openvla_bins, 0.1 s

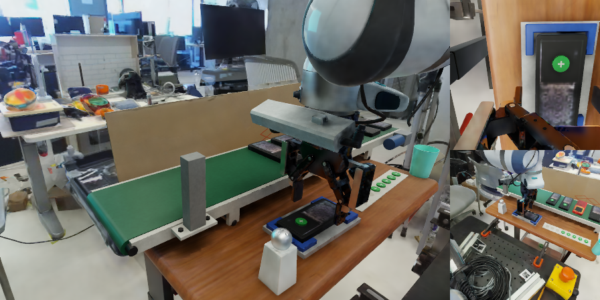R 147 95 471, -1 93 37, -61 -30 74, 77. Camera 295, 2 -93 -37

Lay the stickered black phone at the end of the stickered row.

128 130 129 128 128 128 220
